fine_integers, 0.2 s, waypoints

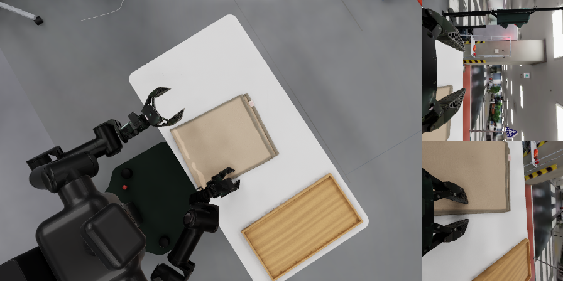R 455 -75 18, 71 -4 -71, -6 -100 0, 43. L 418 325 226, 100 7 5, 7 -100 0, 94. Camera 387 32 1440, 4 6 -100, 87 -50 0
45518,-7466,1818,28795,-843,11923,4320,41770,32454,22551,-21288,-792,-22396,9420

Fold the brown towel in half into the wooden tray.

45518,-7466,1018,28783,-783,12137,4233,41770,32454,22551,-21288,-792,-22396,9420
